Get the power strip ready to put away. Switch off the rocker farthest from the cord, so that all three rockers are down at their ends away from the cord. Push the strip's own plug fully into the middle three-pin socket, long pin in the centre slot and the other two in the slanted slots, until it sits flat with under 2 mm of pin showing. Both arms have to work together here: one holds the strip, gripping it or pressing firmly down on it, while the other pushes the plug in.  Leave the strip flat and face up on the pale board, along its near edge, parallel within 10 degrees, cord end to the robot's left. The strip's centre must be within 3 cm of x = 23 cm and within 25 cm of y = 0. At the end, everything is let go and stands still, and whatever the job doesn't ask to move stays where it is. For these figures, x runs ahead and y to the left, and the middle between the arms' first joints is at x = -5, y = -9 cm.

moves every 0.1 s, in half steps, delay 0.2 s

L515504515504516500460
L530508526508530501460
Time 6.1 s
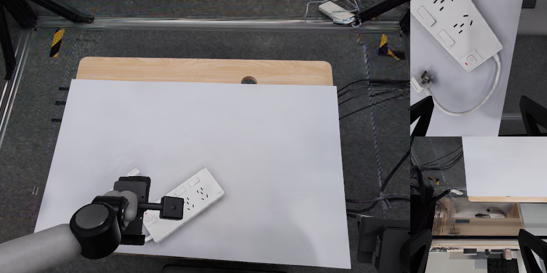C568 R561638269504584554400500507090e595631180 L450687279498600498496498400089e395598231

L540510531510538501460
L542510531510540501460
L536510532512538501461e520494525
L536510530510536501478e520492525
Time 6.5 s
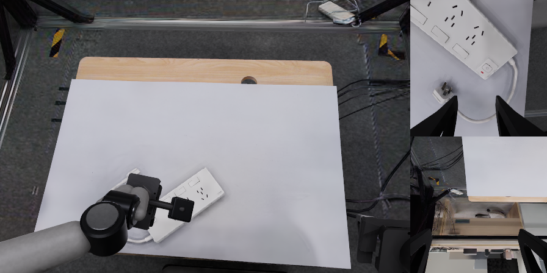C568 R561638269504584554400500507090e595631180 L457689286498600507472506404022e397600235

L539504540514538501500
L541502543514538501500
L538510534512538501500
L538514530510538501500
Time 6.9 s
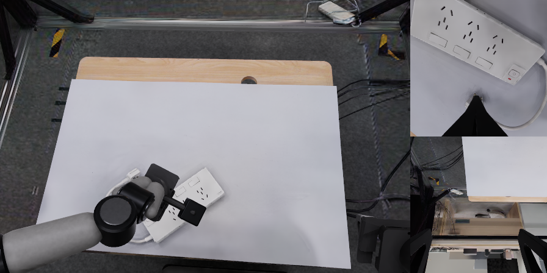C568 R561638269504584554400500507090e595631180 L464691293500599515448513416000e401600240

L542518533510536501500
L540518535510532501500
L530514522508522499500
L523514517504514500500
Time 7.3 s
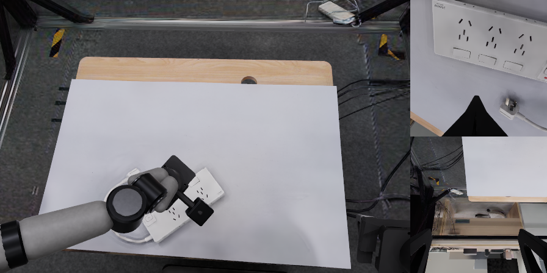C568 R561638269504584554400500507090e595631180 L472694300502597522428517433000e404603244

L521518515502512500500
L521518515502510500500
L519514511504510498500
L515512511502508498500
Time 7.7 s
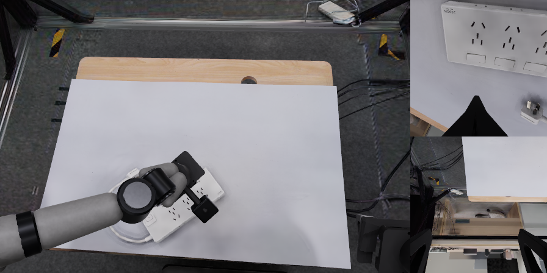C568 R561638269504584554400500507090e595631180 L475698303504597524423518439000e407606248

L511510509502506500500
L511506507
L510506503500504498500
L508508505500506498500
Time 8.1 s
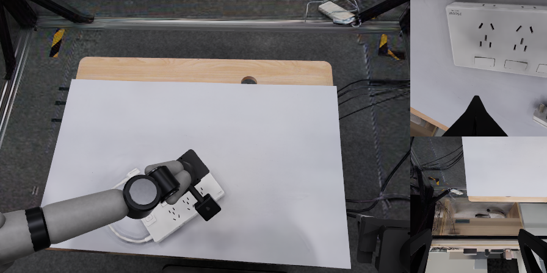C568 R561638269504584554400500507090e595631180 L478699305505596526420520443000e408608249

L507508508
L508506505502504500500
L506502502
hold
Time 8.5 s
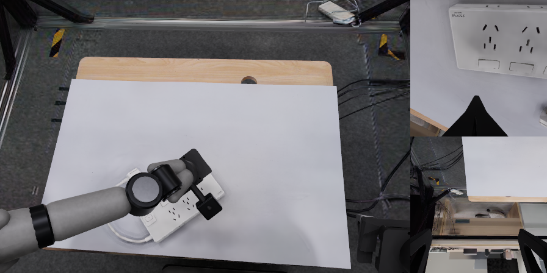C568 R561638269504584554400500507090e595631180 L479701306506596526419520445000e409609250

hold
hold
L502522500
L502542500
L502554498
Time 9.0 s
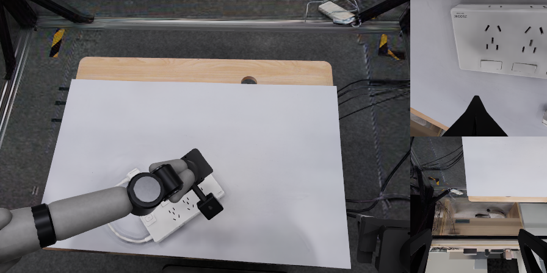C568 R561638269504584554400500507090e595631180 L479701307506596527419521446000e410610251

L504552496
L504544496
L502538496
L502532496
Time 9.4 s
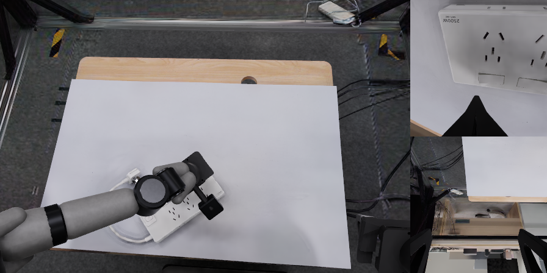C568 R561638269504584554400500507090e595631180 L479711307506596527419520445000e412615252

L502532496
L502520496
L499514492
L495484490
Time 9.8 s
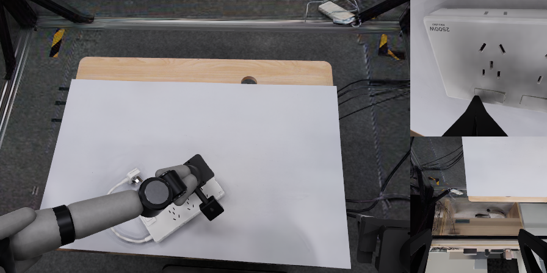C568 R561638269504584554400500507090e595631180 L480715308507596528419521446000e412618252

L493456490
L480454495490500507540
L464468508487498513540
L465484510489496513540
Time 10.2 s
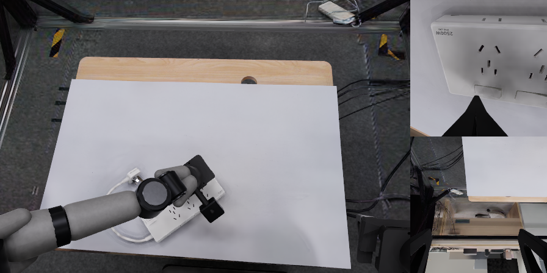C568 R561638269504584554400500507090e595631180 L479710306506597525418519447010e412615252

L470492506491496511540
L476498502491498509540
L478498505493498509531
L482496505494498506515
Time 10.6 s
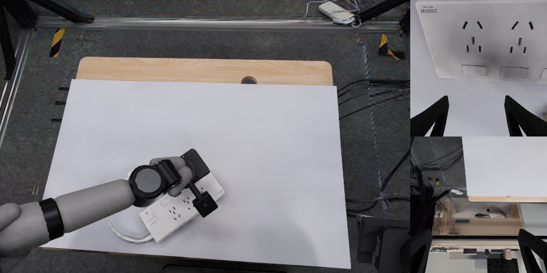C568 R561638269504584554400500507090e595631180 L474708307499598518417509444074e411612252

L488494503494498506505
L488496501494498506500
L490496503494500504500
L488496503494500504500
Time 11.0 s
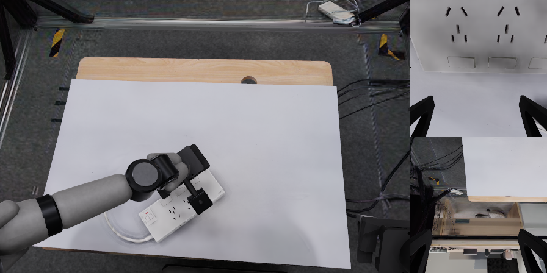C568 R561638269504584554400500507090e595631180 L470708308494599515418504443088e412611253

L490496505
L496496502
hold
hold
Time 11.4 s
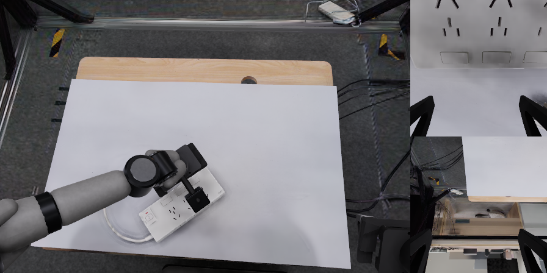C568 R561638269504584554400500507090e595631180 L469708308493599513418501443088e412611253

hold
hold
hold
hold
hold
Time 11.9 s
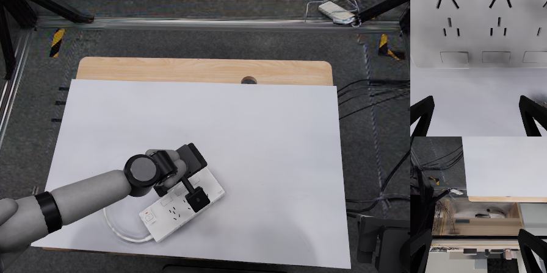C568 R561638269504584554400500507090e595631180 L469708308492599512418501443088e412611253

hold
L498526502
L498554502500498502500
L502560494
L511552487500502498500
L523530482500514498500
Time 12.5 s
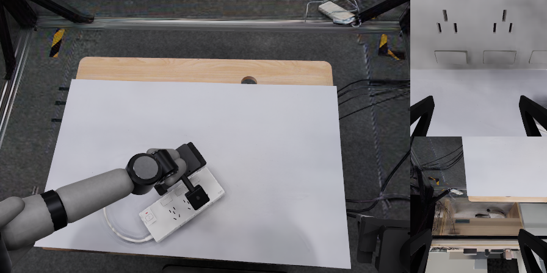C568 R561638269504584554400500507090e595631180 L468714309491599511419499442088e414614254

L534516476500524500500
L548506471502534500500
L556506464500540498500
L557506456498542498500
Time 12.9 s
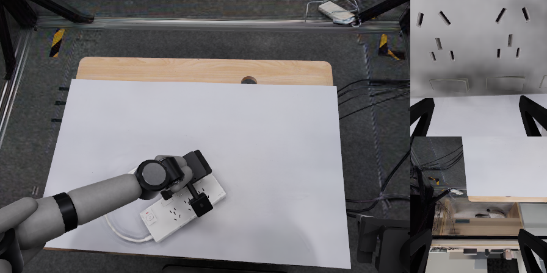C568 R561638269504584554400500507090e595631180 L473717307491599514412499453088e416617255

L553508454498542498500
L551506453498542498500
L547506449498540498500
L545506447500540498500
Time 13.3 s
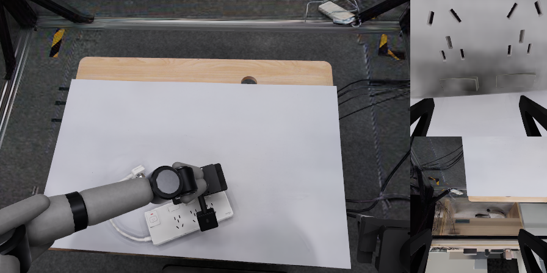C568 R561638269504584554400500507090e595631180 L483717300496599515402499480088e419616257

L540506445500542498500
L534508446498538498500
L527508448496534498500
L510472475498518498500
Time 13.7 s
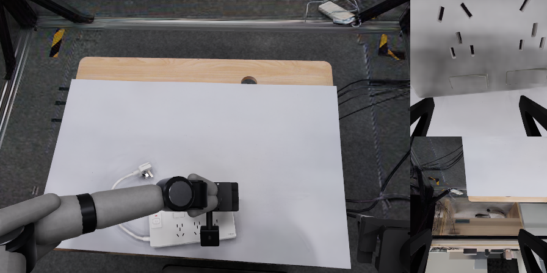C568 R561638269504584554400500507090e595631180 L491717292500599516400499507088e421615258

L498436500498506498500
L469422520500500494470
L444428532501498490470
L429450517497498488483
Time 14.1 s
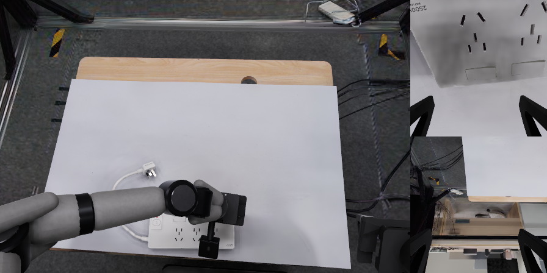C568 R561638269504584554400500507090e595631180 L492708289504599514401502516075e419609257

L431462511495498486500
L438464508495498486500
L437462512497498486500
L437462510497498486500
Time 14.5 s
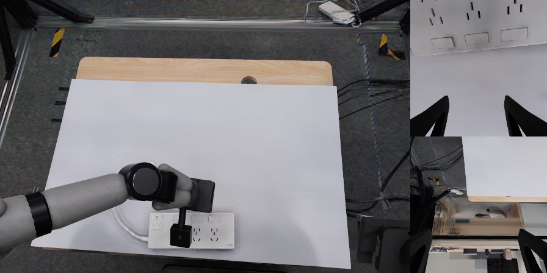C568 R561638269504584554400500507090e595631180 L478699292512599511402510515057e411600250

L435464512497498486500
L435464514499498486500
L431466515499498488500
L431466513497498488500
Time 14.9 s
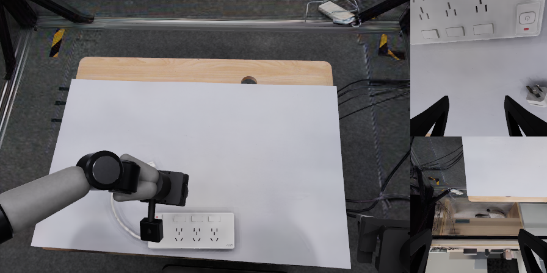C568 R561638269504584554400500507090e595631180 L466691294522597508403521514057e405594243

L433466512497498488500
L433466512499498488500
L433466510497498488500
L433466510497498488500
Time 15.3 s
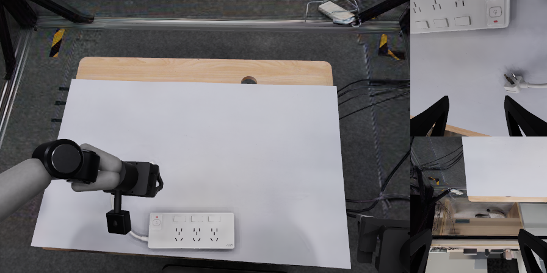C568 R561638269504584554400500507090e595631180 L453684297531595506406530513057e401590238

L433466510497498486500
L438472508497498488500
L458486503498498494500
L470492498496500494500
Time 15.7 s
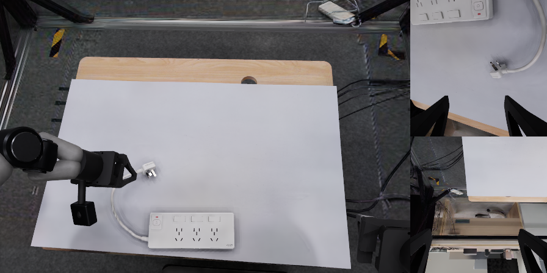C568 R561638269504584554400500507090e595631180 L440676300539592506408538512057e400588234

L472490498495500492500
L468488504498498494500
L474492498498500494500
L478494499
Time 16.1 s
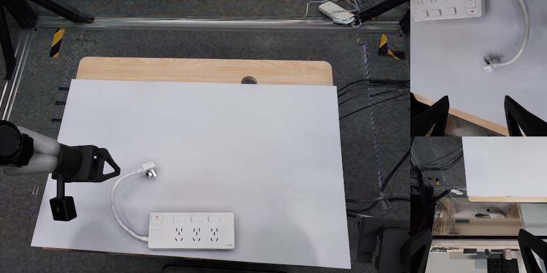C568 R561638269504584554400500507090e595631180 L435673301543590504410542511057e399588234

L482498497498500496500e488516495
L486498497e486518495
L485506491
L487510487494500498500
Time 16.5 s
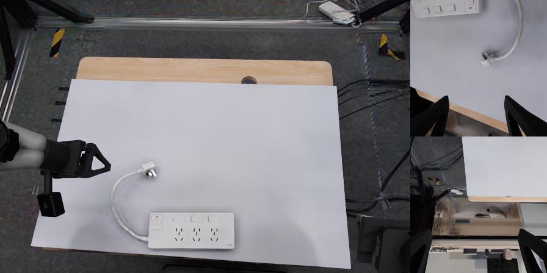C568 R561638269504584554400500507090e595631180 L431670303545589505411544511057e398589233

L491502493
L490498501500500496500
L492500499
L492504497e490512495
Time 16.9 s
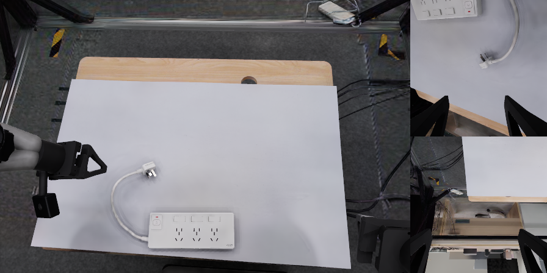C568 R561638269504584554400500507090e595631180 L430670302546589503412546511057e397591233

L496504494e490512495
L497510490
L497512488
L497508492
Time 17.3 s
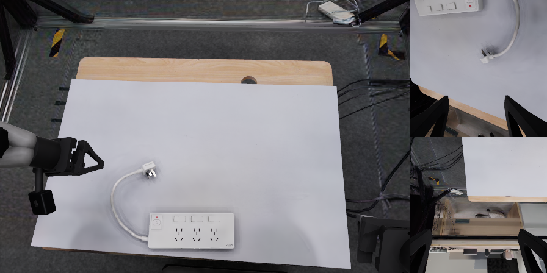C568 R561638269504584554400500507090e595631180 L429669302547588504412546511057e396592232

hold
hold
hold
hold
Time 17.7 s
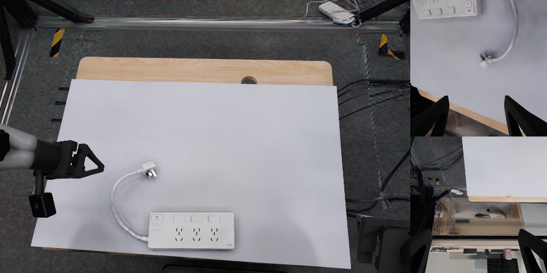C568 R561638269504584554400500507090e595631180 L429670301547588503412546510057e396592232

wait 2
Re500500500
R502500504500502504500e500502500
R505498508499504510500e500504502
R507498512499508516500e500508502
R511494517501512520500e498510502
